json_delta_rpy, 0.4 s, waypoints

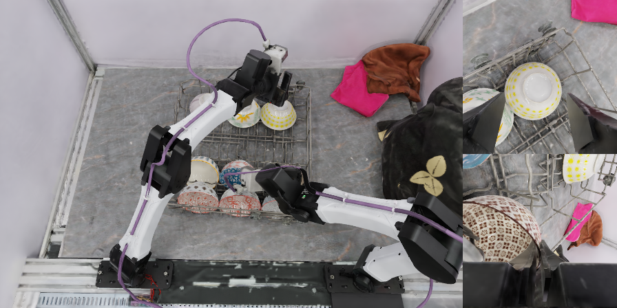R 279 -114 110, 78 8 -62, 63 -7 77, 5. L 523 -81 157, 64 -56 -53, -58 -80 15, 73. Camera -143 26 978, 48 2 -88, 2 -100 -2

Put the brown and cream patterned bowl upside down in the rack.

{"right": {"position": {"x": -10.6, "y": 0.1, "z": 28.7}, "rotation": {"roll": 0.2, "pitch": -13.0, "yaw": -0.1}, "grip": 0.00}, "left": {"position": {"x": -43.5, "y": 38.0, "z": 53.9}, "rotation": {"roll": -7.9, "pitch": 16.5, "yaw": -0.7}, "grip": 0.86}}
